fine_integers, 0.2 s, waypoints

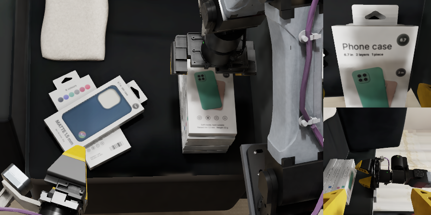R -277 334 222, 37 93 -1, -1 2 100, 67. L -32 521 140, 2 8 -100, 100 -7 2, 92. Camera -276 10 1229, 13 37 -92, 99 -9 10
-27706,33435,22233,3742,20192,19901,6673,-3240,52091,14022,-22672,-21153,-1077,9213

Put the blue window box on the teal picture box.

-27707,33436,22239,3751,20189,19907,6700,-6409,50672,14779,-22849,-21316,-881,9297
